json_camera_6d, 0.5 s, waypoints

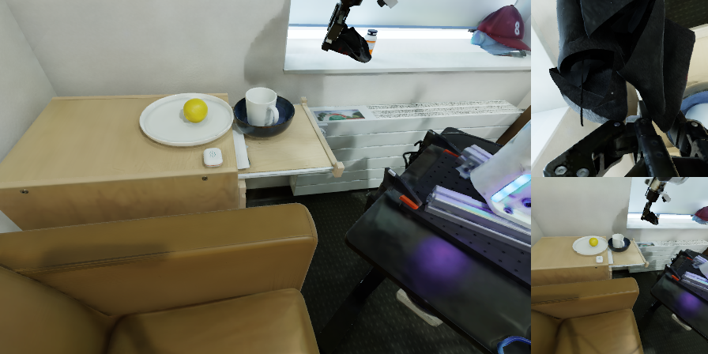R 176 -382 741, -25 56 79, -22 76 -61, 19. Camera 487, 6 -69 -72
{"arm": {"position": [0.176, -0.382, 0.741], "rotation": [0.943, 0.325, 0.071, -0.216, 0.761, -0.612], "gripper": 0.019}}

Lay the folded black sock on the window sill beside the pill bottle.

{"arm": {"position": [0.188, -0.429, 0.790], "rotation": [0.954, 0.228, 0.194, -0.073, 0.805, -0.589], "gripper": 0.000}}
